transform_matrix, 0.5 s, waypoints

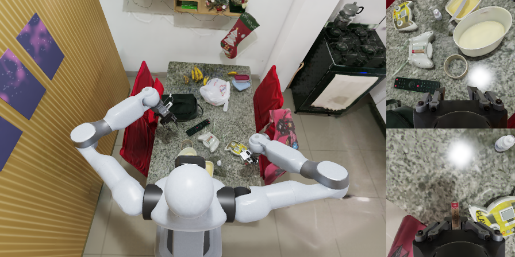R 325 -369 79, 6 -8 -99, 83 56 0, 14. L 483 106 210, -8 -36 -93, -68 70 -21, 44. Camera -154 -4 1306, 50 -1 -86, 2 -100 2
right matrix: -0.557 0.829 0.059 0.325 0.825 0.560 -0.081 -0.369 -0.101 0.003 -0.995 0.079; gripper: 0.014
left matrix: -0.725 -0.684 -0.081 0.483 -0.618 0.698 -0.361 0.106 0.304 -0.212 -0.929 0.210; gripper: 0.044

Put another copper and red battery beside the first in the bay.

right matrix: -0.623 0.761 0.183 0.447 0.734 0.649 -0.201 -0.206 -0.271 0.009 -0.962 0.099; gripper: 0.010
left matrix: -0.725 -0.684 -0.081 0.483 -0.619 0.698 -0.361 0.105 0.303 -0.211 -0.929 0.210; gripper: 0.045
